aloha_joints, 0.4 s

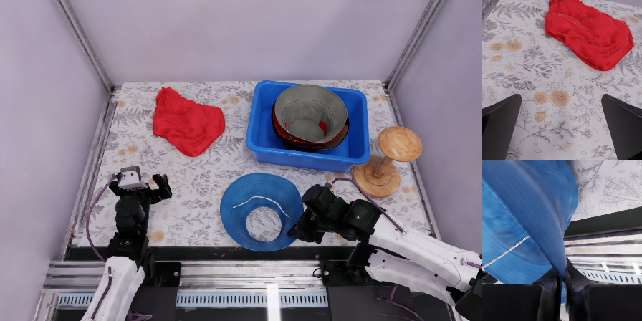R joints 52 48 33 -47 -1 84, 97 -117 111, 30 38 -87, -45 -75 -48, 2. L joints -7 21 0 13 -9 -10, 259 308 128, 99 7 -14, 9 -98 15, 92. Camera -186 16 976, 51 1 -86, 0 -100 -2
[-0.119, 0.371, -0.001, 0.220, -0.161, -0.181, 1.00, 0.914, 0.832, 0.573, -0.819, -0.019, 1.470, 0.02]

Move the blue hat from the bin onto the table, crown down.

[-0.119, 0.371, -0.001, 0.220, -0.161, -0.181, 1.00, 0.935, 0.856, 0.569, -0.774, -0.081, 1.467, 0.00]
